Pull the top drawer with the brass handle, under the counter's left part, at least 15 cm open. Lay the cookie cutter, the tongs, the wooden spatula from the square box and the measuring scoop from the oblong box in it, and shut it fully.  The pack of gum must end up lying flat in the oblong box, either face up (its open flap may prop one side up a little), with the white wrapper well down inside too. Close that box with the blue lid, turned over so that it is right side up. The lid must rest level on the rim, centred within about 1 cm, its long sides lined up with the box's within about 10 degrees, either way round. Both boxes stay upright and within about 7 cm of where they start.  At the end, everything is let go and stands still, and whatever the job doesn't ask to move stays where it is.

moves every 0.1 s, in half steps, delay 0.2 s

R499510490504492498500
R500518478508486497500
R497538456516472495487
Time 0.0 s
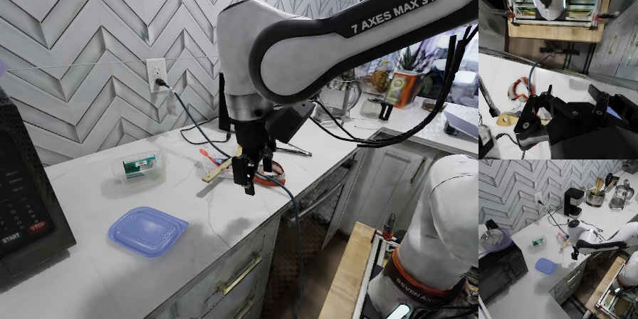C531 R517585356521598499449511415088e613486318

R496554442523460494487
R495568425528450494479
R496574419531444492488
R496578419535442492478
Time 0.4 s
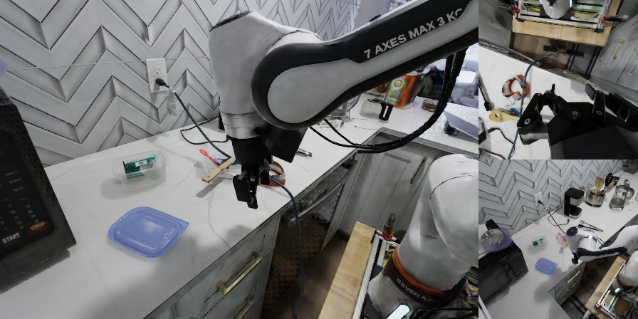C531 R517591349524597509461517409075e612487317

R495582423535440492488
R496588438537440493481
R498594448537440493488
R498602466536440495489
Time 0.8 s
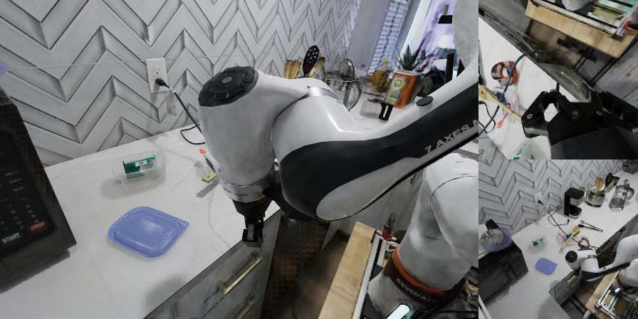C531 R517602337522592532492534406055e610487316

R500608476534440494500
R503614490534440494500
R506618498532442494500
R506616504530444494500
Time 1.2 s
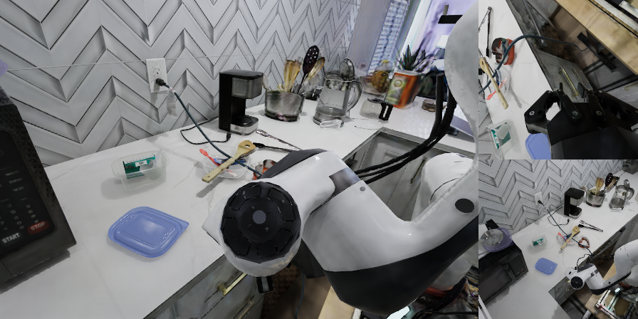C531 R517616332512582556523552418042e602487316

R506614506526448494500
R504598504518460495500
R504580504516470497500
R498546502510484499500
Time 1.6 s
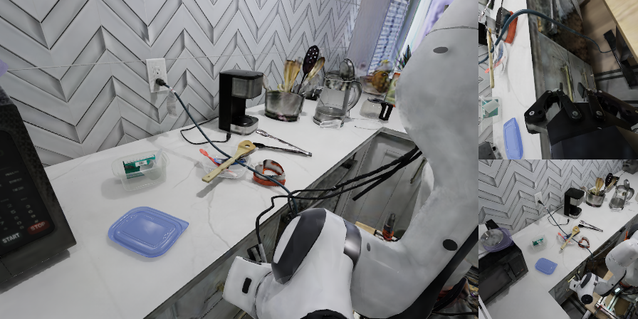C531 R519632333494571570547564439042e587489321

R494522500508492501500
R488504499506498502500
R486492501506498504500
R486490501504500504500
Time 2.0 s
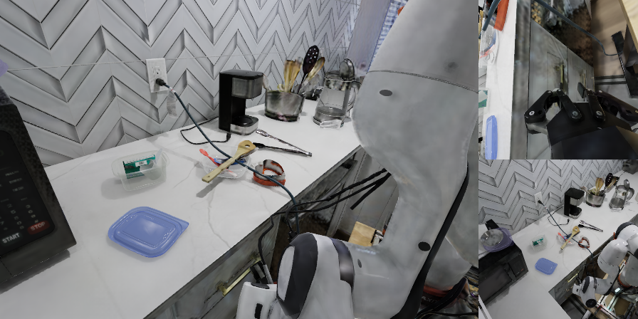C531 R521641334489568572554565446042e575492325

R488490501504500504500
R490492501
R494496502
hold
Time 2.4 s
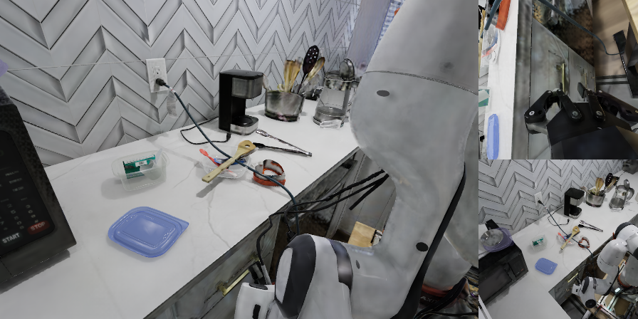C531 R520640334488568573554566447042e574492326

hold
hold
hold
R501516516
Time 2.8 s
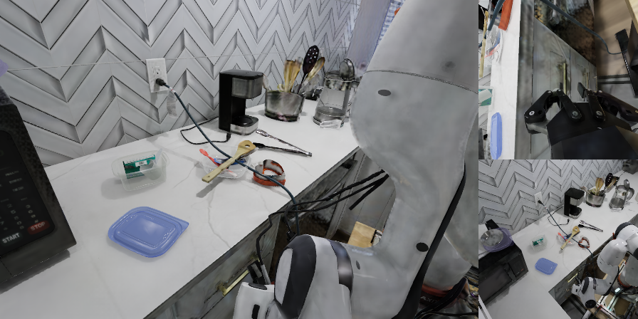C531 R519640334488567573553567448042e574492326

R498528534
R498548558
R501562578
R501566574
R500564562496504496500
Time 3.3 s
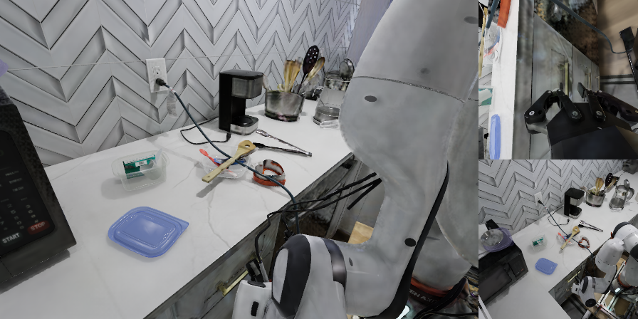C531 R517642338485566574553568450042e571494328

R493556544496504496500
R486548533
R488534521
R495522514
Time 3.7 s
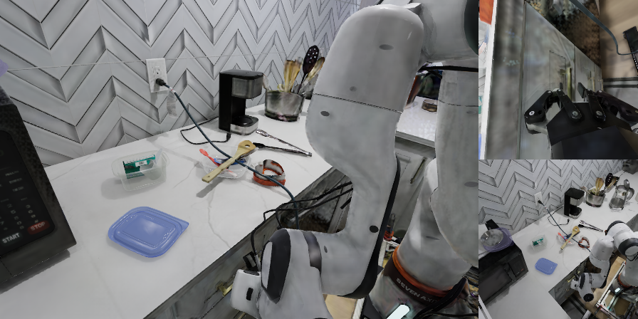C531 R517650347487566574553568449042e563498334

R501512508
R504506506
R503504508498500500460
R503502508498500500460
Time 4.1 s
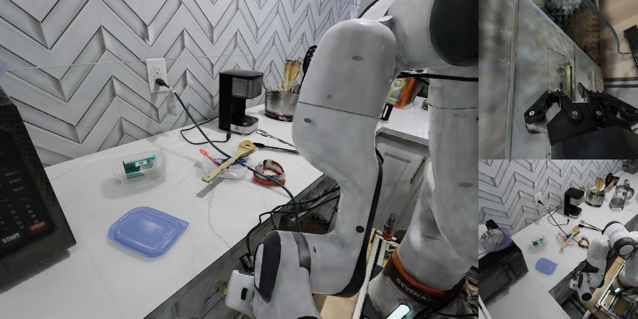C531 R515653349487566574553567449042e560501337

R504502506498500500461
R506502504498500498470
R504502500498500498480
R502500500498500500488
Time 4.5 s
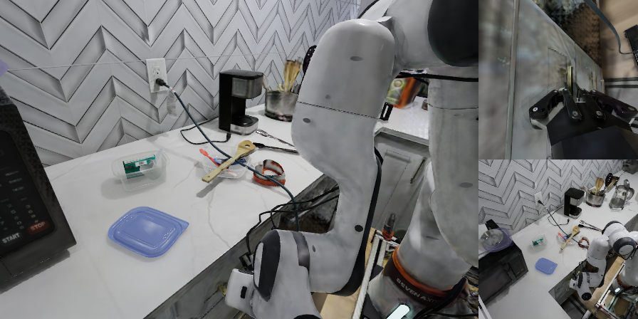C531 R515653350487566574553568449016e560501337

R502500500498500500488
R504500500498500500488
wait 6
R519500485496500498490
R534500470496500496490
R562500444492500493490
R590500416489500489490
R614500394487500487490
R627498381485500487490
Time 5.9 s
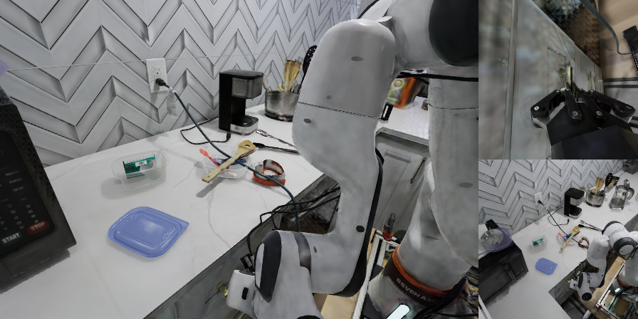C531 R517654348488567574553567448012e560501336

R629498377485498487490
R627498381483498487490
R620498386483498489490
R616498390485500489490
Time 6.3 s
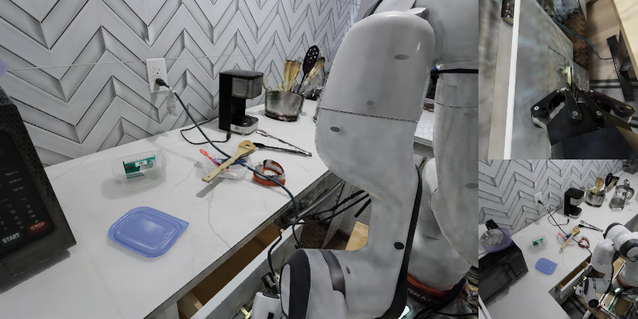C531 R531654334493570571557561445012e563498331

R601498407487500491490
R586496420489500491490
R558496446490500495490
R536496468494500498490
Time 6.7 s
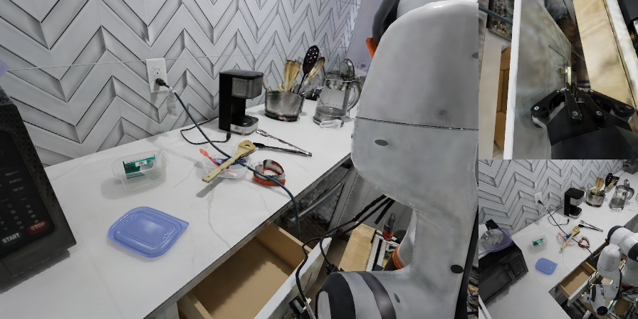C531 R546654320496575566560555442012e566496325

R521496483
R515496489
R515496491496500500516
R515496491496500500516
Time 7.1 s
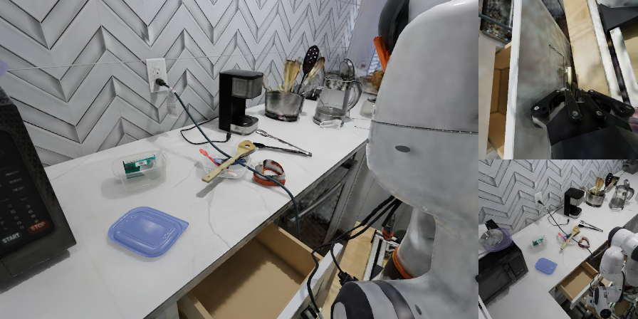C531 R550654316498576565561553441012e568496323

R513496491496500500516
R506494496500498500507
R498492500
R496496500
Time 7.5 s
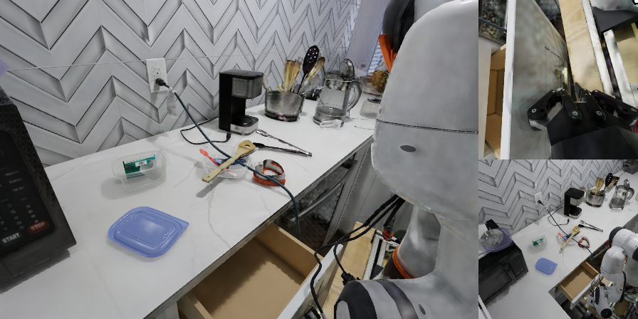C531 R552654314499577563561551439028e569495323

R496498502
R496500502
R496500504
R496500504
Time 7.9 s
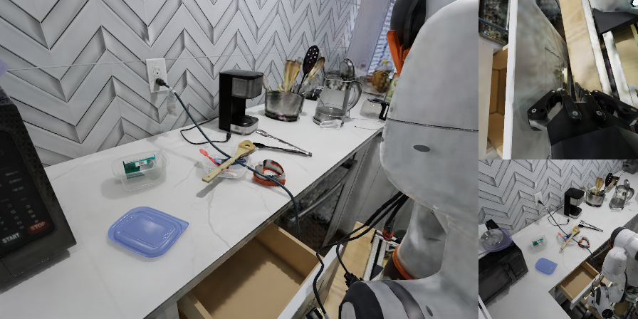C531 R552653314498577564561552440028e570494322

R496500504
R496500504
R496500502
R496500502
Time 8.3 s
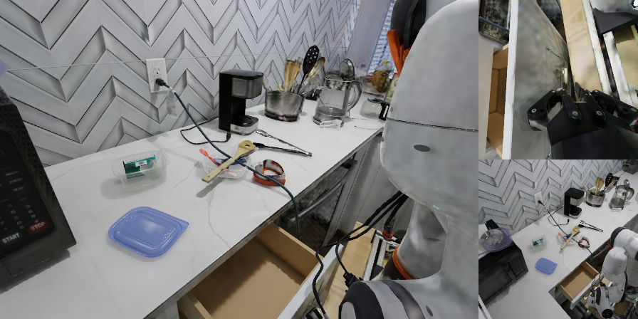C531 R552653314498577564561551440028e570494322

R496500502
R496500502
R496500502
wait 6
R503478490
R505458480
R498418468500504504500
R487388463497508510500
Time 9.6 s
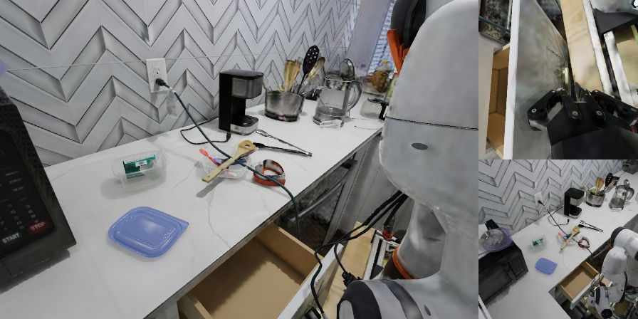C531 R552653314499577564561551439028e573494321

R462360469494518522500
R439340480494524534500e813490438
R420330490493530542500
R420324496495536542500
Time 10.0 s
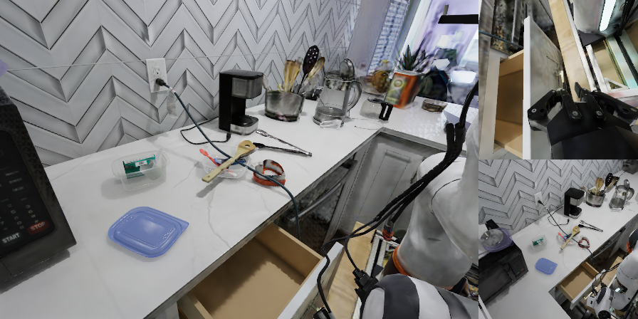C531 R554640307510578561556547432028e595489314

R425346509491548537500
R431368517490558535500
R432400533488566533500
R429420545488574533500
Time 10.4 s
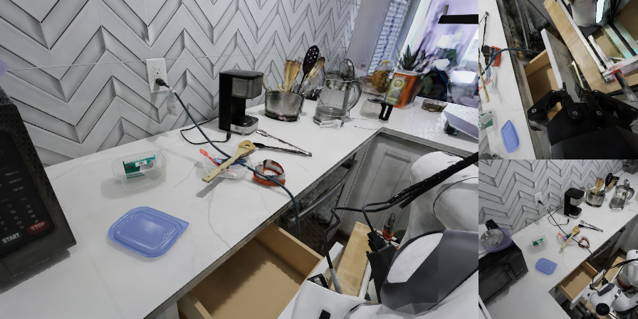C531 R541616307505582557532553421028e625490310

R428436553488580533500
R426442553488582533500
R426444551488584533500
R426442549488584533500
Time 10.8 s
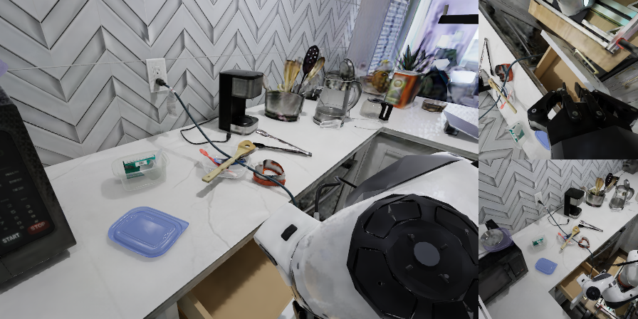C531 R530604314509587549494549413028e629491308

R426444551488584531500
R428448553488584529500
R430454561486584527500
R431462567484584525500
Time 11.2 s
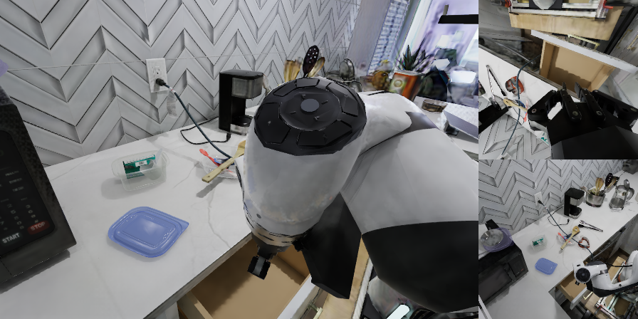C531 R518595323509592539453539420028e625491305

R436470580484584523500
R438476588485584521500
R441484596485582519506
R443490602483580517505
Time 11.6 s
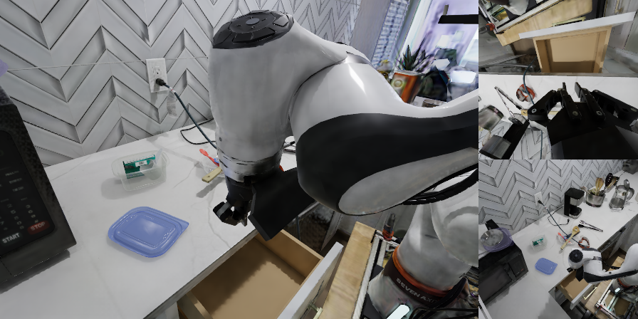C531 R508587336509595530421525443028e618490305

R444498608483578517506
R444502614483576515500
R444506618483576515505
R442506620483576517500
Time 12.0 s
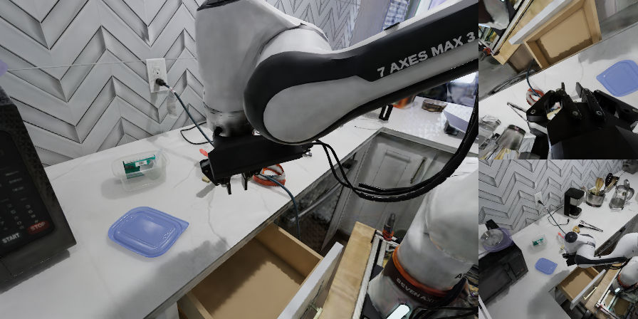C531 R502584353509597520404514475035e609488309

R439508622483574517505
R439508622483574517500
R440508620483572517500
R438508616483570515500
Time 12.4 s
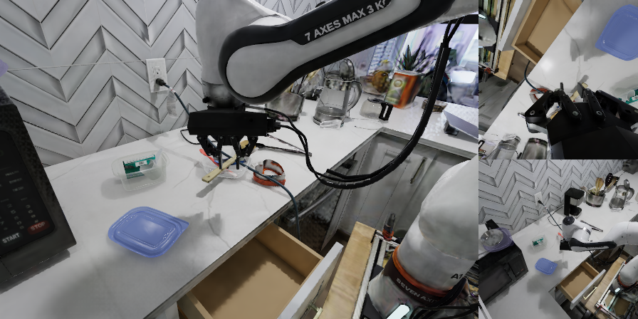C531 R498582373507599511401506509040e600487318

R443510594485560513500
R449510575487550511500
R459512541489534507500
R469512518492522503500
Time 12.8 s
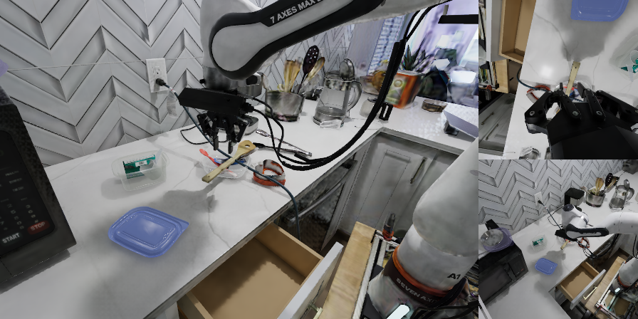C531 R492581391502600504408501538041e593487328

R476512500494514502500
R482510495496512502500
R486510493496510502500
R486510493496508502500
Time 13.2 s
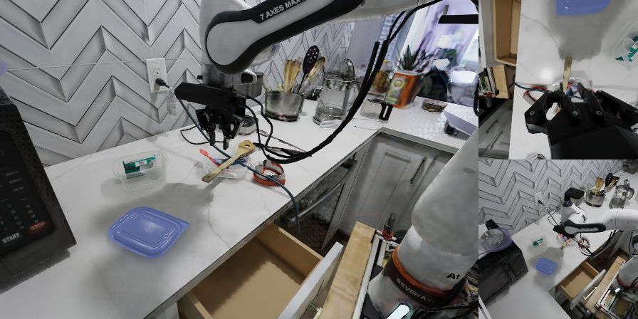C531 R490582395500600502411500546041e590487333

R488510493496506500500
R490510495
R492506497
R496502498
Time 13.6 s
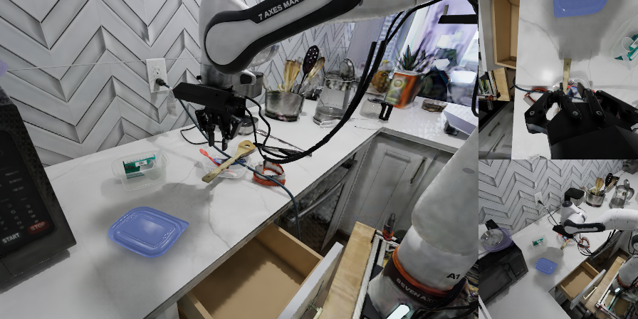C531 R489582395500600500413500549041e590488334

hold
hold
hold
hold
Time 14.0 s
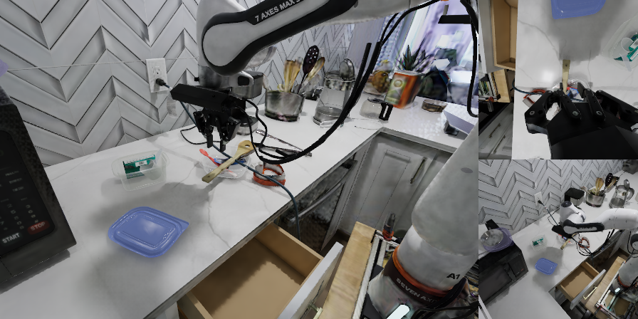C531 R488583394500600499413500549041e589488335

R504498498
R504498498
R504498498
R504498500
R504500500
R504518498502502500500
R504536496
R502566494502506500500
R500594494502508500500
R496602498502506502500
R494600500504504502500
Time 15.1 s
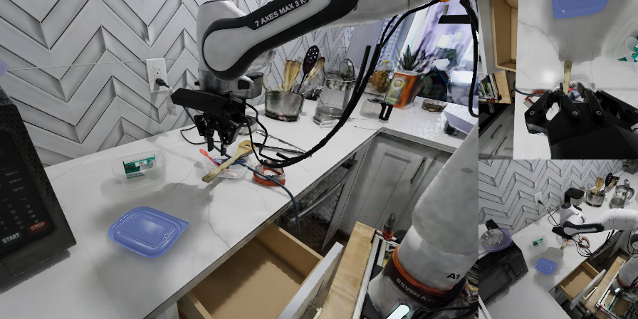C531 R488587393501600499414502551041e588488336

R494586504
R494572506
R494548506
R493528508
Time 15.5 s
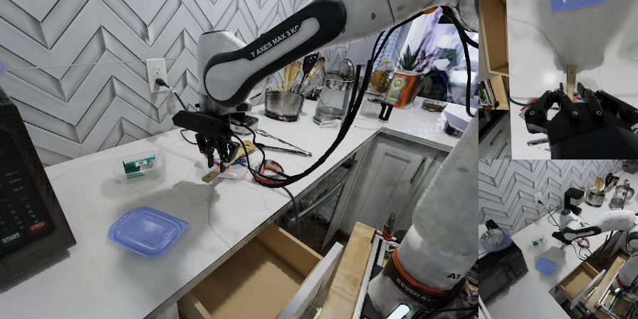C531 R489600392501600498415502553041e586489339

R493516508
R495510508506500502500
R496510506506500502460
R496510506506500502460
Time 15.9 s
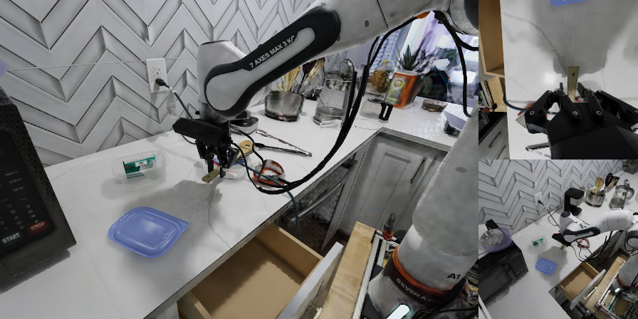C531 R488603392501600498415502553041e585490341

R496510504504500502462
R498508502502500502472
R500506502500500502478
R502506500500500500478
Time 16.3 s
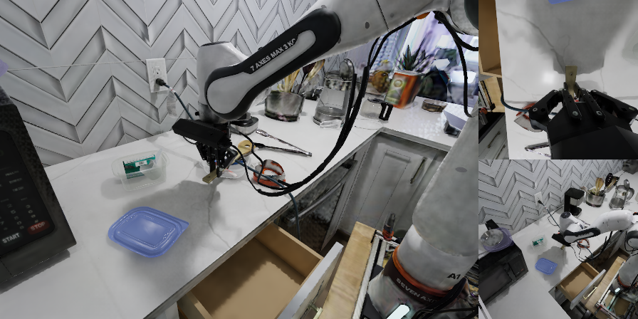C531 R488604393501600500415501553022e585490341

R502506500500500500478
R504504500
R504504500
R504504500
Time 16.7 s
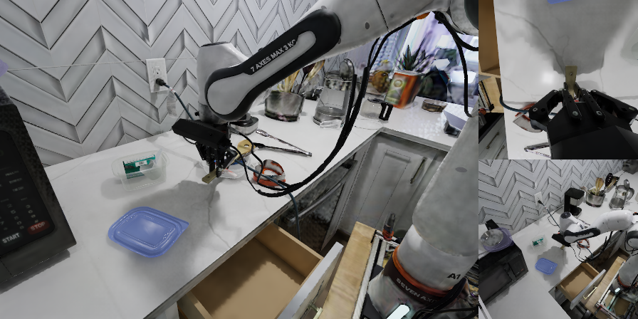C531 R487604393500600500415500553022e585490341

R504504500
R504504500
R504502500
R504502500
R504502500
R504502500
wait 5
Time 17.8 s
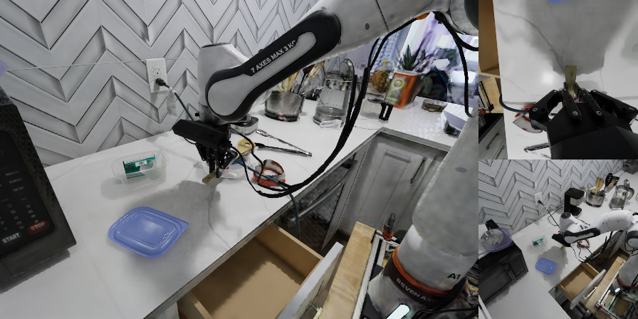C531 R488604393500600500415500553022e585490341

R504476498
R506452496
R511412489
R514372477
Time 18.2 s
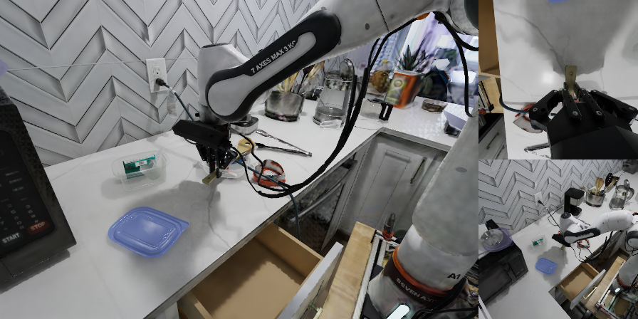C531 R488604393500600500415500553022e585489340

R515362433496504502490
R516366391496506506490
R517396343493506508490
R523426309493508508490
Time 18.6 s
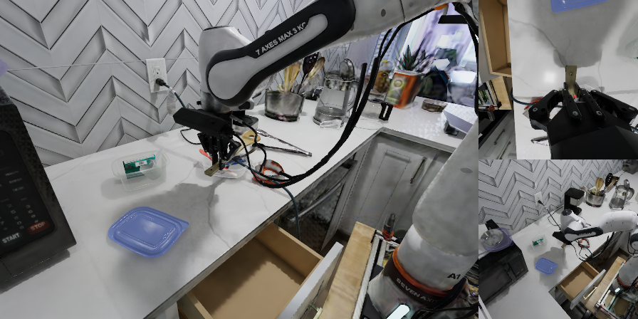C531 R490594390501600500417501556022e589488334

R530448294494512506490
R537458292496516506490
R538462296495516508490
R540464300495516508490
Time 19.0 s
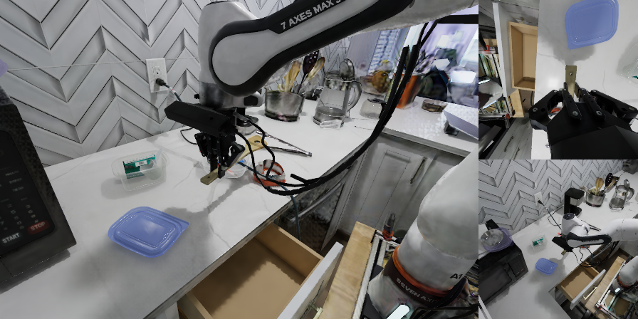C531 R491586364498600495419501559022e598487320

R550484307489508511490
R557504316485502515490
R569536338479492521490
R574562363474484526490
